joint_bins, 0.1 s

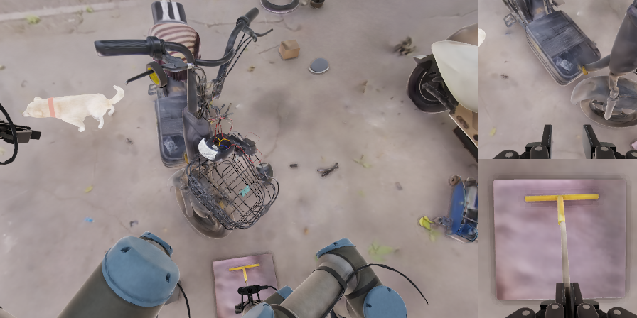R joints 32 -141 -145 14 84 113, -25 -29 269, 14 2 -99, 16 -99 1, 8. L joints -31 -71 -91 -103 65 80, 394 560 942, 42 -17 -89, -37 -93 0, 32. Camera 77 21 1467, 43 1 -90, 2 -100 0

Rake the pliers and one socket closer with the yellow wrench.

129 125 129 130 128 129 0 128 128 128 128 128 128 92
